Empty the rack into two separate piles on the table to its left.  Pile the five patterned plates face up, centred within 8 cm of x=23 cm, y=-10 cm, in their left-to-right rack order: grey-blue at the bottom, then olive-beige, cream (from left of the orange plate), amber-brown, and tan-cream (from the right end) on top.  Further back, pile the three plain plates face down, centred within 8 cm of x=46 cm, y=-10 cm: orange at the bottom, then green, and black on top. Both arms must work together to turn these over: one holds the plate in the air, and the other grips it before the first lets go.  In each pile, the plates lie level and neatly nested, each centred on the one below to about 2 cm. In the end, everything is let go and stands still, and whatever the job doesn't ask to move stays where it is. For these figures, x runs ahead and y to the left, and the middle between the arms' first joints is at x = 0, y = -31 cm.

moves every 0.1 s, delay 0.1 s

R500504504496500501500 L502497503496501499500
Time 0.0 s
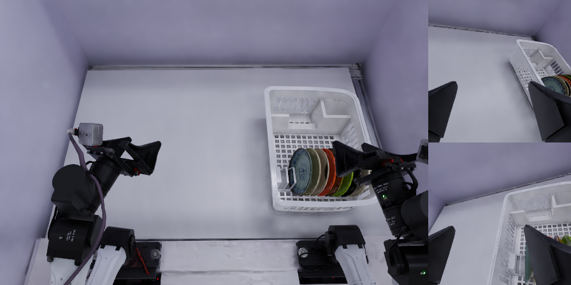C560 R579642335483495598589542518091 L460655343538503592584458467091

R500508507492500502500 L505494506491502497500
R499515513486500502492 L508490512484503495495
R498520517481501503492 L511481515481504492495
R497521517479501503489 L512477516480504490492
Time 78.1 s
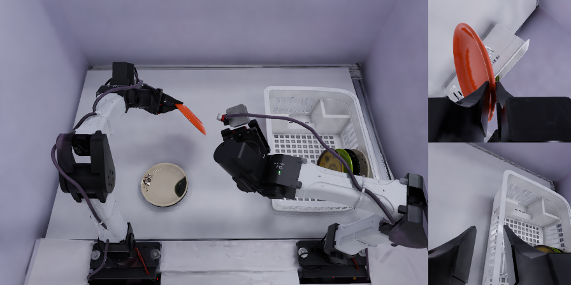C560 R528670359503528596591458509037 L475695400568560542524428565005

R557515483485511499495 L478480511524499495496
R558514482485511499495 L479479511525499496496
R557514482486511499500 L479479510525500496496
R557514483486512499500 L479480509525500496496
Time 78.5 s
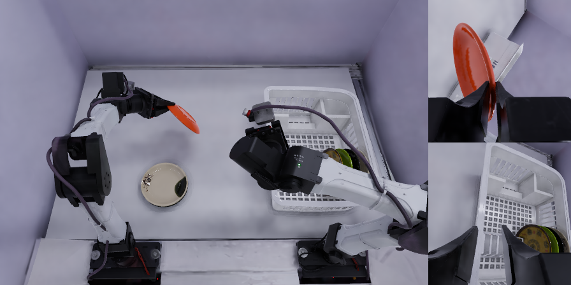C560 R543672356512540591592461505033 L468698401568553551520420556005

R557515483486512499500 L479479510525500497496
R556517482486512498500 L479480509525499497496
R556520482485512497495 L481482509525499497496
R556523481485512496495 L482484508525499497496
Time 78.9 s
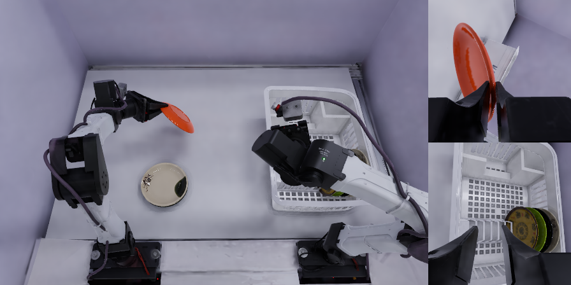C560 R558673353520549585594466497032 L462700402568544559517413546005

R555526481484512495500 L483486509525499497496
R553529481484512495500 L484490509524499497496
R552529482484511496500 L486495509523499497496
R550530482484510496500 L487501508521499497496
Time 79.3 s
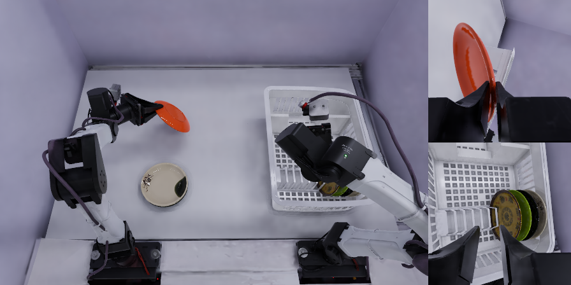C560 R573677351531558576594467487028 L458702402567532567515406530005

R535524485486506496500 L490497507517499498496
R528525487486503496494 L492494507517499498496
R523526490487502496494 L493491507517499498496
R525529491486502496500 L493494506516499498496
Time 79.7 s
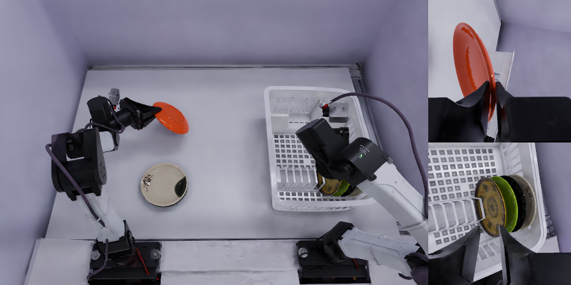C560 R584682348537564567592467480025 L457706403567524570513403521005

R522525493489503497500 L493498505513498498496
R516520494491501498500 L493495505512498499496
R509516495493499498500 L493490505511498499496
R507516496494498498500 L493491505509498499496
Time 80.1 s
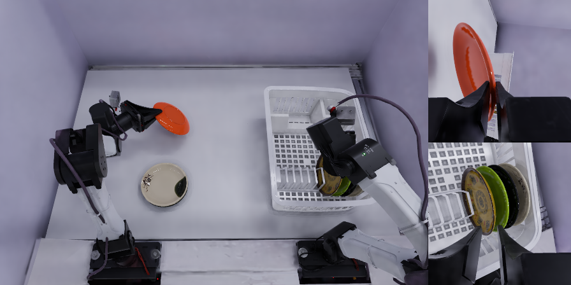C560 R590687347541569560591465478023 L456709403567518572511402514005

R506516497495498498500 L493494504507498499496
R507518497495499497500 L493498503505499500496
R506517498496499497500 L493500503504499500496
R506517498496498497500 L493500503504499500496
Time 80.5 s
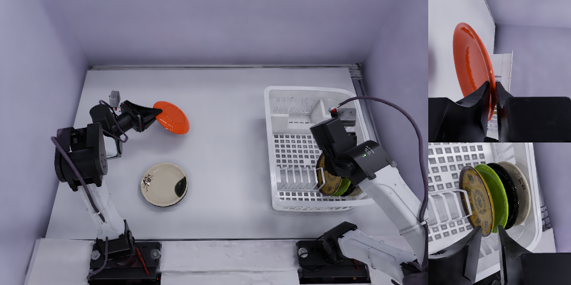C560 R592689347541570559591464479023 L456709404567515573511401511005

R506516498496499498500 L493500503505499500496
R505514497497499498500 L494498503505499500496
R504511497497499498500 L494496503505499500496
R503510496496499498500 L494494503505498500496
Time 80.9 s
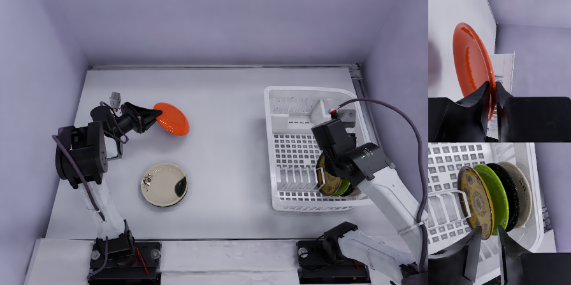C560 R593691348541570559591464479023 L456711404567515572511401511005

R503509496496499498500 L494493503505498500496
R503509495496499498500 L494494503504498500496
R503509495496499498500 L494494503504498500496
R502508496496499498500 L494494503503499500496
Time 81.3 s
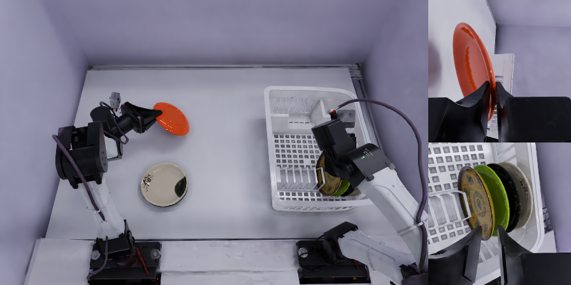C560 R593692348541570559591464480023 L456710404567514573511401509005

R502505497 L495496503
R501502498 L497498502
R501502498 L500498501
L501498501
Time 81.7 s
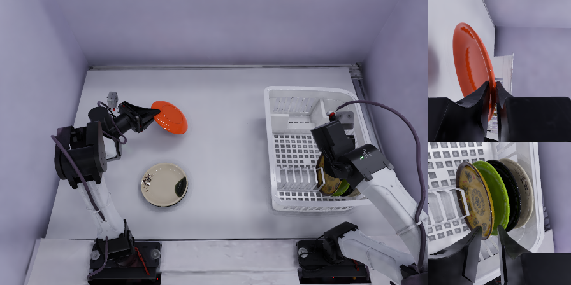C560 R593693347541571558591462481023 L455710404566513574511401508005

L501497501
L501498501
L500498501
L500498501
L500498501
L500498502
L500498502
L500498502
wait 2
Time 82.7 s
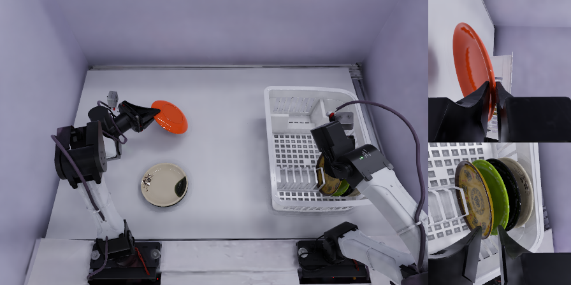C560 R593694347541571557591462481023 L455709404566512574511401507005

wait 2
R503508503 L499511502
R506516505500500498500 L497522504
R510524508 L497524503
R510525512503499499500 L497520501
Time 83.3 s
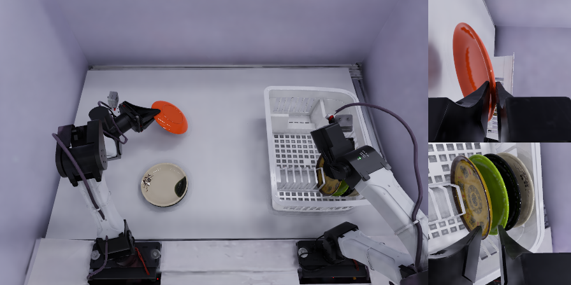C560 R595698346544572554590459482023 L454713405567513573510401509005

R507517515505498501500 L498504500503499500514
R503510516507498502500 L498494500505499501509
R499501516507497502493 L494499498503499502518
R497498513507498502493 L490506496500499504509
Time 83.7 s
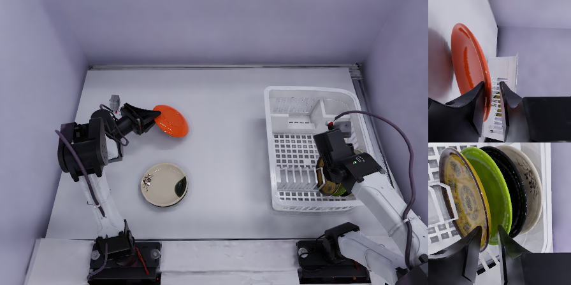C560 R599706346545572552589457482022 L454716405567513573510401508016

R497496511506498502480 L486515494499499506514
R497495509505499502484 L484523493498500507507
R498495508505499501491 L485531492497500510508
R498496507504499501500 L487538491495501512500
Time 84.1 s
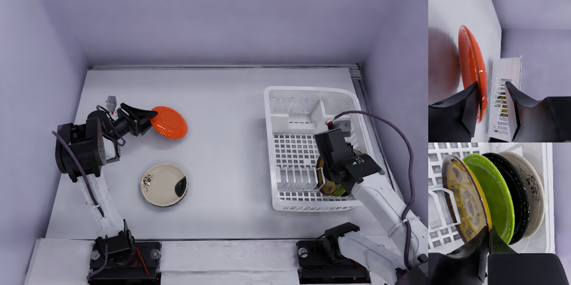C560 R599706348544571554589458482005 L451718405565516574514401508031

R495492507504499498500 L490543492493501514507
R492488507503499494500 L492545492492501516505
R496477506503499493497 L492536493491500517500
R500465505503501493497 L492529493491499518500
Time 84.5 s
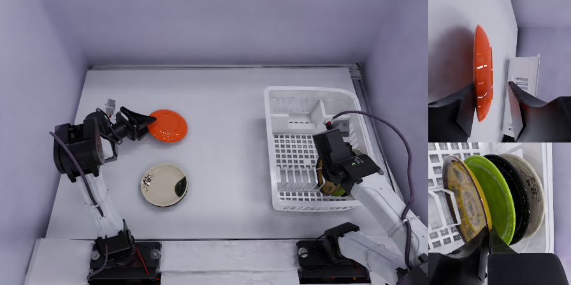C560 R598705348545570556588456484004 L448726403564526573526404512038

R507453503503502496497 L492520493491499518500
R512445501504503497497 L492511494493499518500
R512453500502502498497 L493502496495500516500
R505455501502502502497 L493500497495500517500
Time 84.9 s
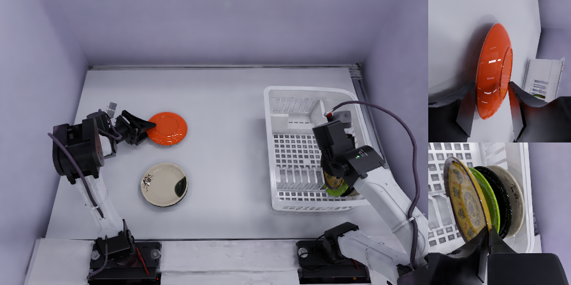C560 R599692351548566558587453482004 L446733402558542570540411521038

R497456501501500505497 L494502495494500518500
R491453502501499507497 L496503494493500519500
R485455504501499509497 L495499492494501515500
R481459503500500511497 L493497492496501510500
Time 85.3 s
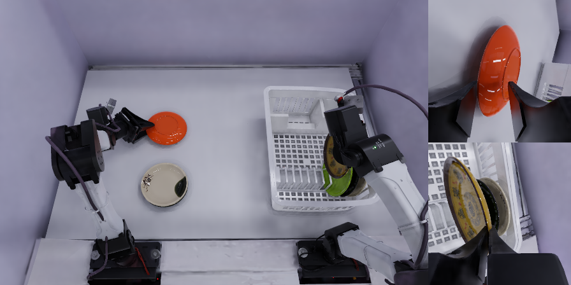C560 R597680353544566561589459481004 L444733402552552568550417525038

R477462503500501513497 L491495491498501506500
R482474500500501510497 L493496492498500504500
R470472500501501514497 L488483491500500504500
R459469501501501518497 L482469490500500503500
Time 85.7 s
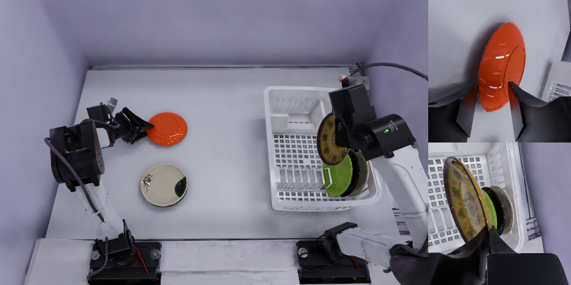C560 R592669356536569563593468482004 L444734401551557565554421527038

R449468503502500520497 L480460492501500503500
R449474502502501521497 L484456493502501502500
R454485496500502519497 L492462490
R469491494499504514497 L499478487498503500500
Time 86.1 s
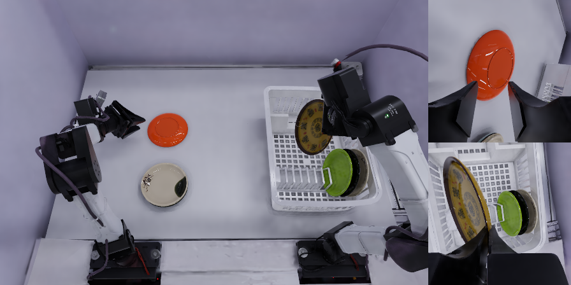C560 R577660359521572566598484485004 L437722401547556568556421525038

R467493496499504514497 L500485487497502499500
R464495496499503515497 L499486488497502500500
R455494497500502517497 L498483489
R465494497500502514497 L498483492
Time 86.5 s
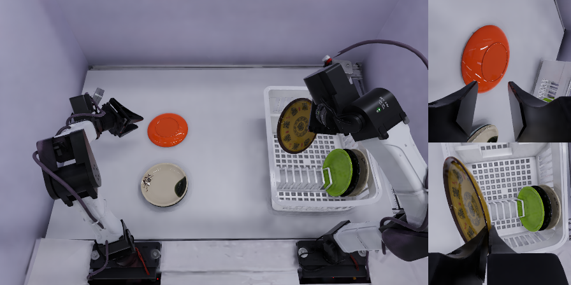C560 R564659358511575566599498486004 L437718399548558566556422527038

R464497497500503514497 L499486493
R462499498500503514497 L501492493
R454500498500502516497 L501495493
R462498500500502514497 L501495494
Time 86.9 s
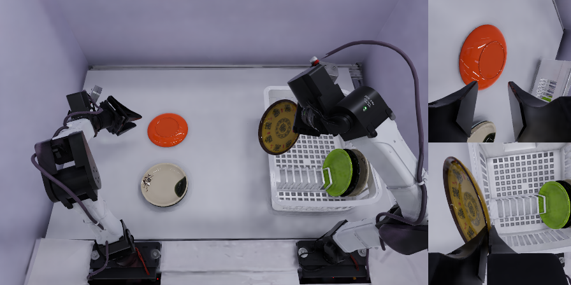C560 R555660357504577564599506487004 L436716399548558566557422527038

R461499501501503515497 L501494494
R458500501501502516497 L501494495
R450503500501501517497 L500495496
R459504501501501514497 L500498498
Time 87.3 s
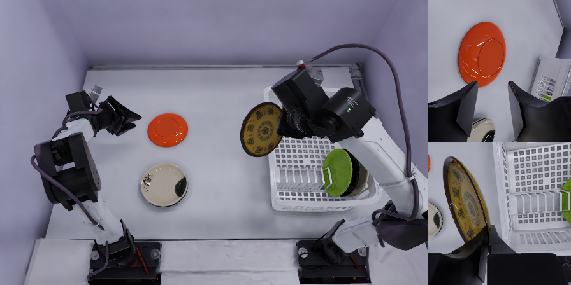C560 R545662356495577563598516488004 L436715398548558566557422526038

R460511501499502513497 L500502498
R458513500499502513497 L501503499
R452515499499501515497 L501503499
R460511499499501513497 L500503500
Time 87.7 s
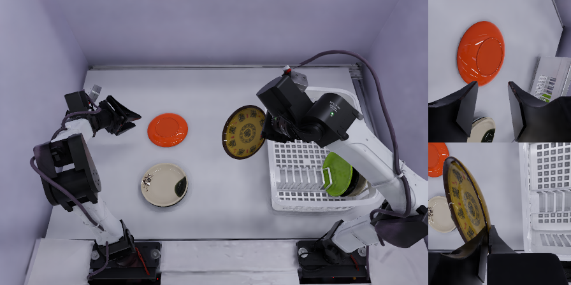C560 R534665356487577562596525490004 L436714398549557566557422525038

R460513500499502513497 L500503500
R458513500499502514497 L500503500
R452517498499501515497 L500503500
R460513499499501513497 L501502500
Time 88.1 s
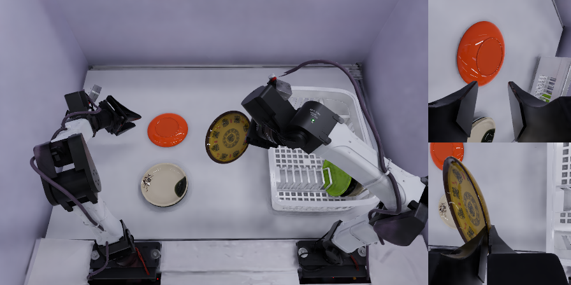C560 R524671355480577561594533490004 L436714398549557566557422525038

R459514499499501513497 L500502500
R458513499499501514497 L500502500
R453518497498500515497 L500502500
R461514497498500513497 L501502500
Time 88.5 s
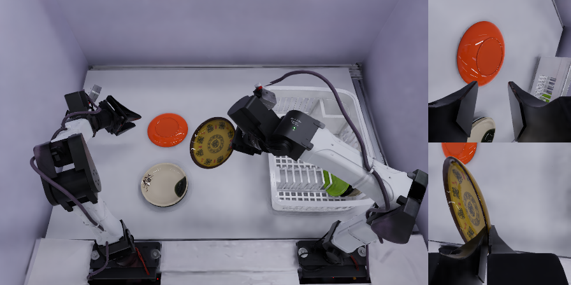C560 R514677354473576559591540491004 L436714398549557566557422525038

R461516498498500513497 L500502500
R460515497499500514497 L500502500
R455519496498500515497 L500502500
R461515496498500513497 L500502500
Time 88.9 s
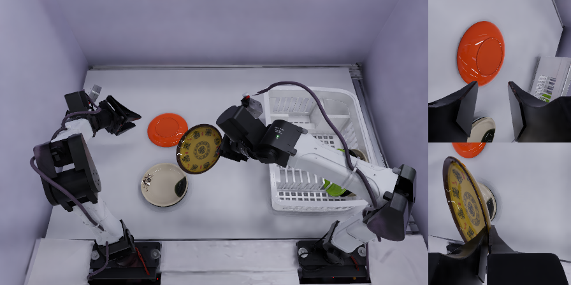C560 R505685352466575557588546492004 L436714398549557566557422525038

R461516497498500513497 L500502500
R461516497498500515497 L500502500
R457521495498500516497 L500502500
R464516495498500513497 L500502500
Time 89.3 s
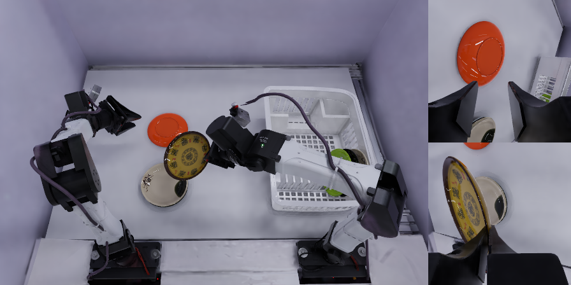C560 R497693351460573555585552492004 L436714398549557566557422525038

R463518495498499514497
R463517496498499516497
R460522496498499517497
R466517496498500514497
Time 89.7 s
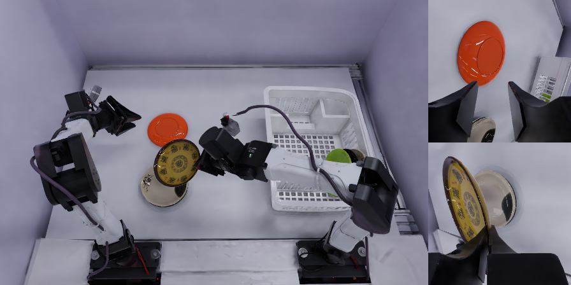C560 R489702349453571552581559492004 L436714398549557566557422526038

R469515496498500515497
R473510497499500515497
R475509498500500516497
R477510498499500514497
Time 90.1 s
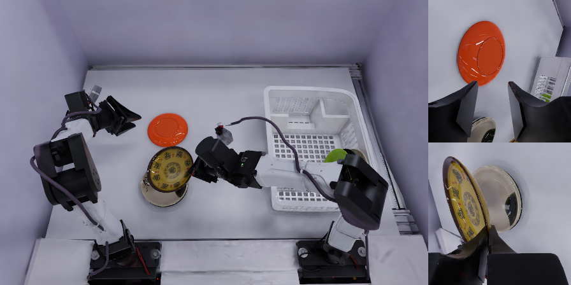C560 R484711348448569550576564492004 L436714398549557566557422526038

R479507498499499513497
R480501498499499512497
R482498498500500510497
R485498499500500509497
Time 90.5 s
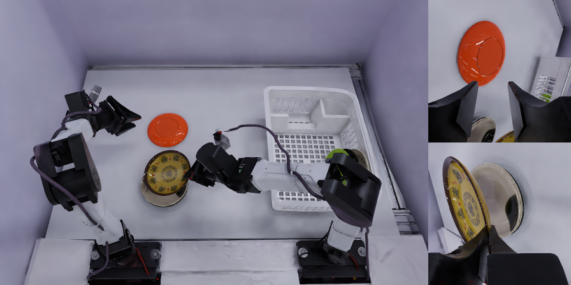C560 R481716348443566549572568492004 L436714398549558566557422526038

R488501499499501507497
R490504498499501506497
R491505498499501505497
R491502498499500505497
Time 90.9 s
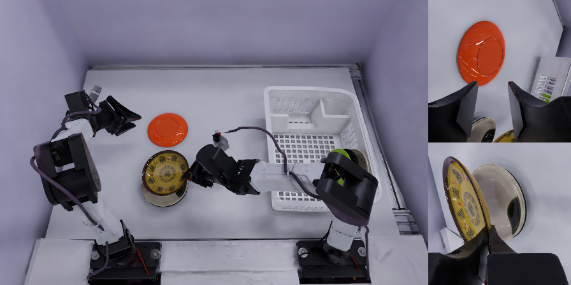C560 R480718348441564550571570492004 L436714398549558566557422526038

R491498498499500505497
R491495498499500505497
R491494498499501505497
R492495498499501504497
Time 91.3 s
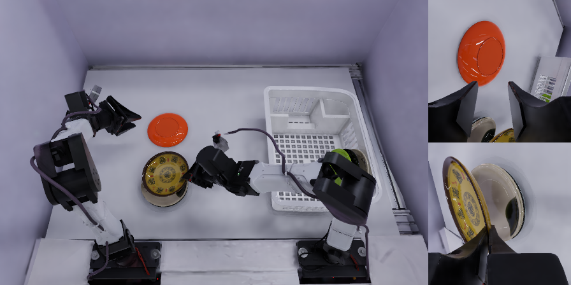C560 R480719348441564549570571492004 L436714398549558566557422526038

R492495498499501504497
R493496498499501504497
R494497499
R496497500
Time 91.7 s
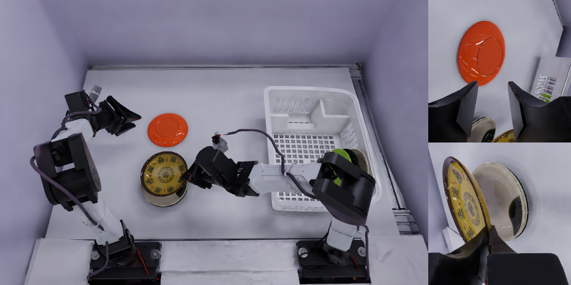C560 R479719348440563549568572491004 L436714398549558566557422526038

R498498500
hold
hold
hold
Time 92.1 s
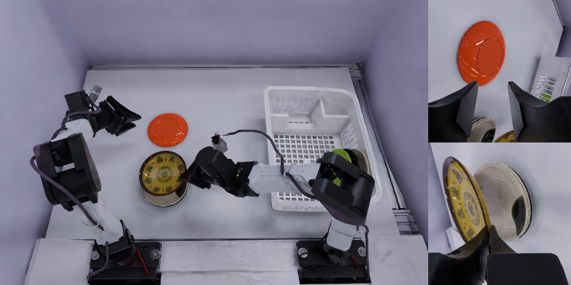C560 R478718348439562549567573491004 L436714398549558566557422526038

hold
R499511498 L502490500497500498500
R499522496 L504479500493499496500
R499529494 L511466500488499494500
R502533494 L517456502486499493500
R502526496 L521458499485499493500
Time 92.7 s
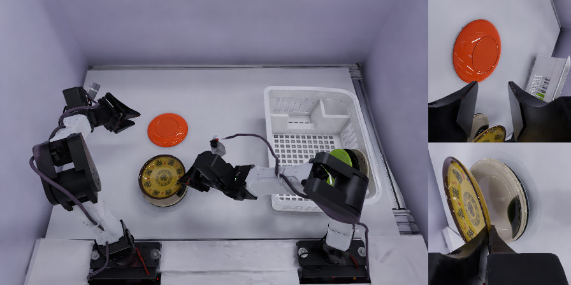C560 R477724346439563548568573491004 L436709399550559564554422530038

R500515500 L530463494482500492500
R500508502 L534467491479499491500
R501506503 L533469492479498492500
R502505503502501500514 L535471493478498492506
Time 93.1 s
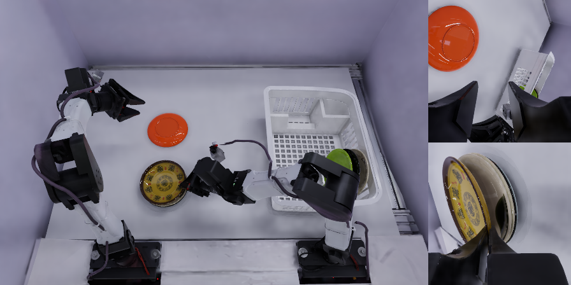C560 R477729345438562548567573491004 L444697400554562556549422539038

R503506502501501499506 L536474493477498492507
R504506502501501498505 L535476493478498492505
R504505501501501498505 L537474493478497492500
R503504501500501498509 L538473492478497492500
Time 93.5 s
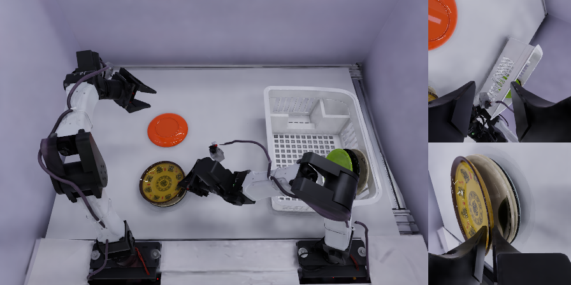C560 R476729345437561548566575492011 L454688401559566546543425551044

R502503501500501497507 L536473493479497493500
R506500501500501497505 L536472493479498493506
R510497501500501497500 L535471492478498493506
R512494500500501497500 L534471491478498493505
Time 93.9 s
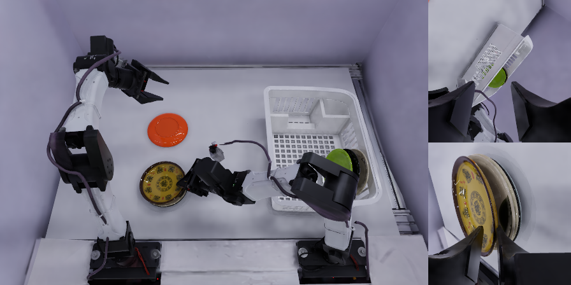C560 R476729345437561548566575492020 L465680403564568537538431562048

R522487499500501497500 L532472489479498493500
R531479498 L530473487480498493500
R537468498501501494500 L521481486484498495500
R537461499501501491500 L513488486488499496500
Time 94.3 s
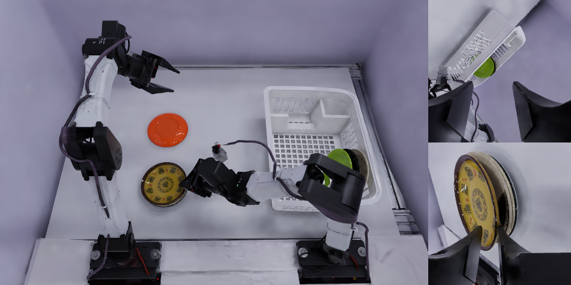C560 R480726344437561548566575492022 L474672405567569529533438571050

R535465500501501487500 L507494485491500497500
R541473500501501483500 L505494488494500498500
R546477501501502480500 L505494491496501498500
R552477502501502478500 L505493492497501498500
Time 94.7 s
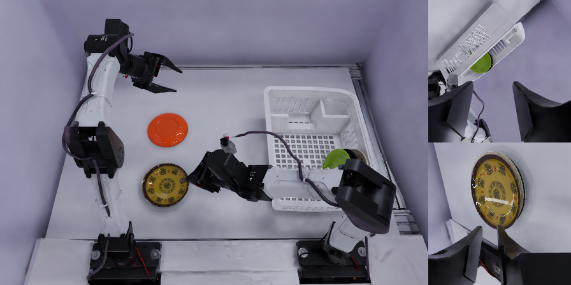C560 R487712343440564549570571492022 L475671403567570525531443576050

R545484503502502481500 L505494493498501498500
R547484504502502481500 L504495495
R552488502502502479500 L503498497
R558485502502502478500 L501498498
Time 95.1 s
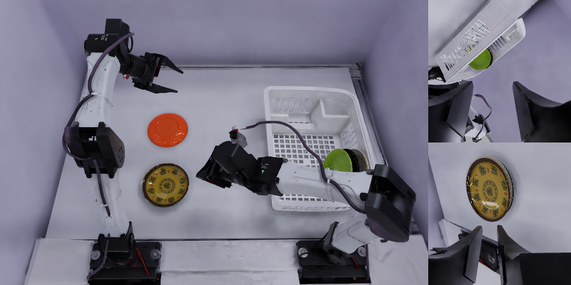C560 R495705343447569550576565492022 L476670401568569523531444577050

R550484503502502482500
R551483502502502482500
R554486502502502480500
R561486501502502478500
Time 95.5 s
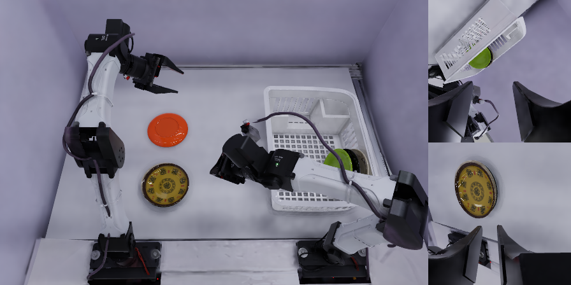C560 R505699343455573551582556492022 L476670401569569523531444577050

R553488501502502481500
R555487500502501481500
R557488499502501480500
R563488499502501478500
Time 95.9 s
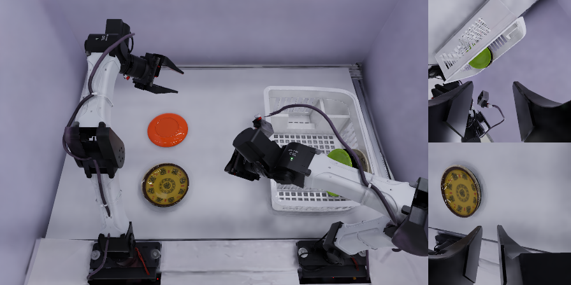C560 R515695343464577552588547491022 L476670401569569523531444577050

R554489499502501481500
R556489499502501481500
R559490498501501480500
R565489499501501478500
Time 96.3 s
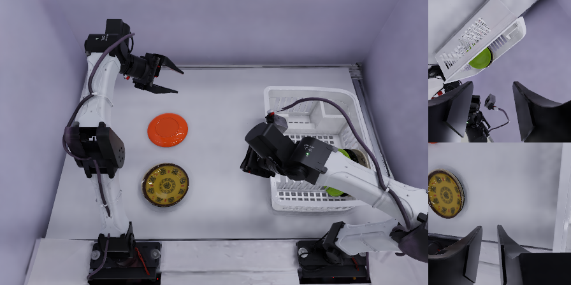C560 R526691344473580554592537491022 L476670401569569523531444577050

R556490498501501481500
R557490496501500481500
R559492495501500479500
R566491496501501478500
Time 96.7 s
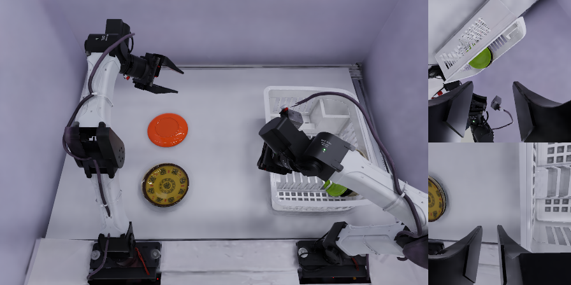C560 R538688344482582555596527490022 L476670401569569523531444577050

R556491496501501481500
R557491495501500480500
R559493495500500479500
R565493495500500478500
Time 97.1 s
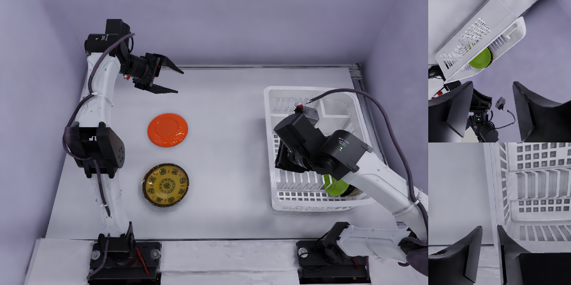C560 R551685345493582557598516490022 L476670401569569523531444577050

R556494495500500481500
R556494493499499480500
R558497493499499479500
R564499493498500477500
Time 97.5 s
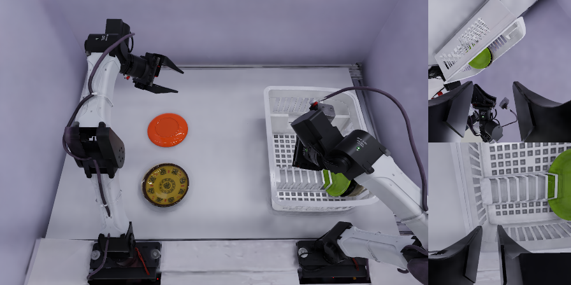C560 R562683346501581559599507489022 L476670401569569523531444577050

R555500492498500480500
R554505490497499479500
R556511490495499478500
R563515491495500476500
